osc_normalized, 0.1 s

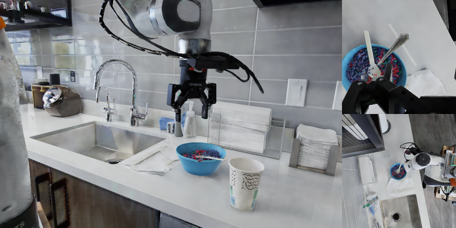R 457 26 207, 1 -1 -100, -97 22 -1, 84. Camera 12 -418 358, 62 75 -21, 77 -63 3

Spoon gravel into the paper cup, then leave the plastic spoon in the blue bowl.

[0.003, 0.001, -0.001, 0.000, 0.000, 0.000, -0.92]
